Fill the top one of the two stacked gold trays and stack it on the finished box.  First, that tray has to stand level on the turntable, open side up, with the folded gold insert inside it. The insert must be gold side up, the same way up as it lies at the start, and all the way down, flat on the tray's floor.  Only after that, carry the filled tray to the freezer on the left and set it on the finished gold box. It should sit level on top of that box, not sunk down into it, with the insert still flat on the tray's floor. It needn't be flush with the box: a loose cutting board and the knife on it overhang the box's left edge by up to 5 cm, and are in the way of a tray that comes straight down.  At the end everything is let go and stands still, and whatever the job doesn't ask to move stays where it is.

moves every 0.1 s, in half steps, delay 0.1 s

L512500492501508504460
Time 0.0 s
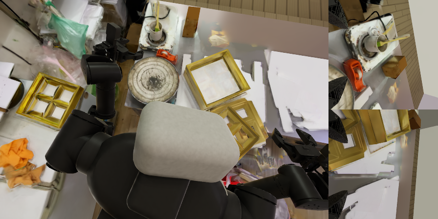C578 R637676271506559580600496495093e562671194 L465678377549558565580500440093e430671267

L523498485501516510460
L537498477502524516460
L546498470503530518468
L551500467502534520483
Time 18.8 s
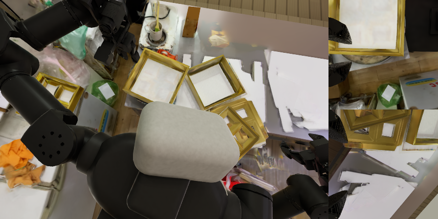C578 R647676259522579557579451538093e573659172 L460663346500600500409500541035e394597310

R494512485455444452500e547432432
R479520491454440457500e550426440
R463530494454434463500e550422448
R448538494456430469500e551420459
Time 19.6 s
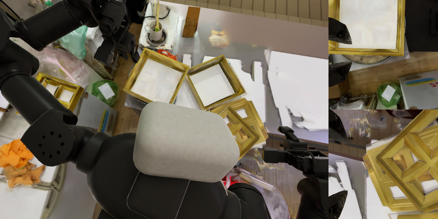C578 R629689255522593530481475595093e593630156 L460663346500600500409500541035e394597310

R423556455464438498500e541442507
R428550452469444501500e536450510
R439544453474452503500e530458512
R452534455478462504500e524468512
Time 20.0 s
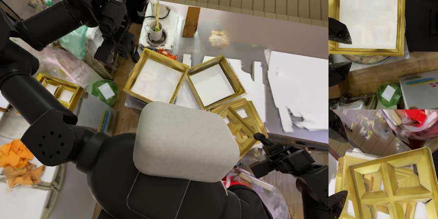C578 R615699246513598516443494582093e600620157 L460663346500600500409500541035e394597310

R465524464484474502500e517478510
R481516476490486501500e510486506
R489506491496492501500e505494505
R495502497
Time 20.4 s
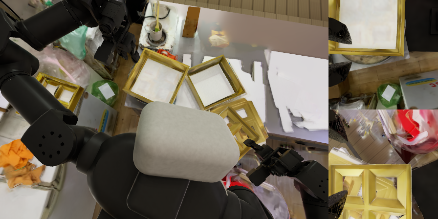C578 R610702241510599510434499575093e603616158 L460663346500600500409500541035e394597310

hold
hold
hold
R498520492498502501460
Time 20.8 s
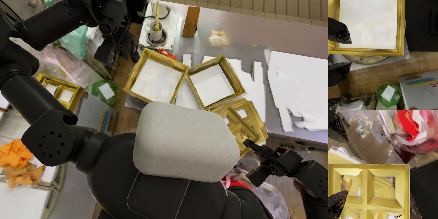C578 R610702241510599510433499574093e603616158 L460663346500600500409500541035e394597310

R497536488500502500460
R495542483498502501460
R496526487498502501460
R496520495498502501472
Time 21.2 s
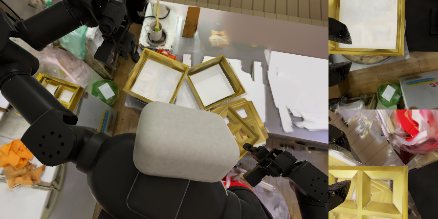C578 R609708239511599510433500575047e602617158 L460663346500600500409500541035e394597310

R499522498500502500482
R499522498500500500492
R500516500
R501514502
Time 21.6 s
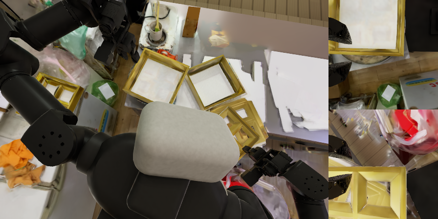C578 R609712239511599509434500575029e602617158 L460663346500600500409500541035e394597310

R501512502
R500510500
R502510499
R502510501
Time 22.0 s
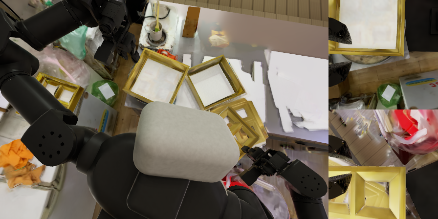C578 R609714239510599509434500575029e602618158 L460663346500600500409500541035e394597310

R502508501
R501504502
hold
hold
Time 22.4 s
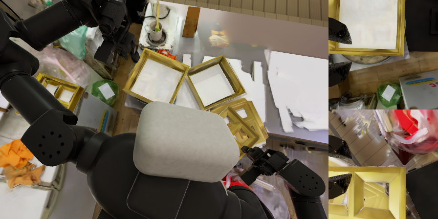C578 R609715239510599509434500575029e603618159 L460663346500600500409500541035e394597310

hold
R502500501500502500471
R502500499500500500471
R500500500500500500480
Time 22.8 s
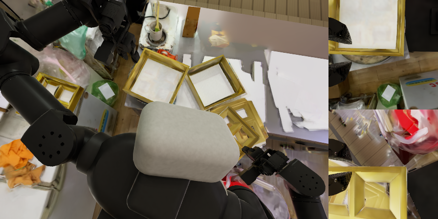C578 R609715239511599509434500575003e603618159 L460663346500600500409500541035e394597310

hold
hold
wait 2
R500480500
R500460500
